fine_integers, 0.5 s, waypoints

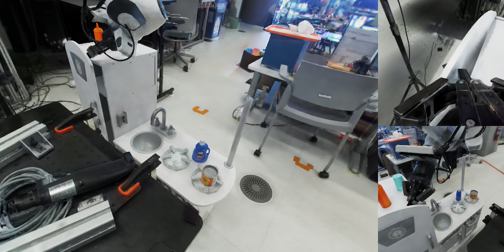R 501 414 401, -40 73 -56, 88 48 0, 0. Camera 166 -335 675, 64 46 -61, 64 -76 10
50077,41377,40084,-11323,-19145,-6007,38

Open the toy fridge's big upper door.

42345,42379,40559,-11216,-19060,-6046,15
